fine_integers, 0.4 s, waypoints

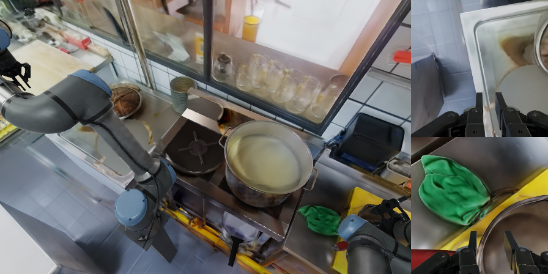R 403 -447 161, 32 16 -93, 78 -60 16, 32. L 137 1001 353, 0 0 -100, 98 -17 0, 16. Camera -88 -62 1006, 50 31 -81, 53 -85 0
40322,-44683,16128,-27516,-14032,-5696,3187,13726,100131,35347,24030,20180,-52,1602

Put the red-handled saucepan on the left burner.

35299,-52299,13356,-25219,-21215,-4569,3184,13739,100137,35324,24029,20179,-65,1545
